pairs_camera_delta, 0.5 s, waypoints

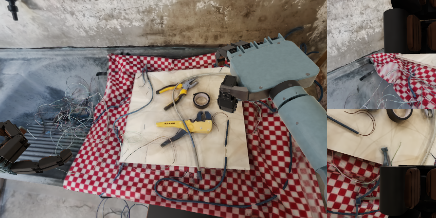R 164 -48 412, 13 51 85, -27 84 -47, 112, tips -77 -53 121, -109 -178 111, -85 -192 106, -14 -81 61, 5 -92 53. L -352 67 476, 18 -70 69, 98 7 -18, 147, tips -81 47 121, -118 210 87, -92 222 82, -12 82 61, 8 92 52. Camera 604, -16 -41 -90

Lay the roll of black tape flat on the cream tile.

R: position x=+8 y=+2 z=-6 rotation rx=+0.0 ry=+0.0 rz=+0.1 grip=+3 thumb thumb_x=+0 thumb_y=+0 thumb_z=+0 index index_x=+0 index_y=+0 index_z=+0 middle middle_x=+0 middle_y=+0 middle_z=+0 ring ring_x=+0 ring_y=+0 ring_z=+1 little little_x=+0 little_y=+0 little_z=+0 | L: position x=+0 y=+0 z=+0 middle middle_x=+0 middle_y=+0 middle_z=+0 ring ring_x=+0 ring_y=+0 ring_z=+0 little little_x=+0 little_y=+0 little_z=+0
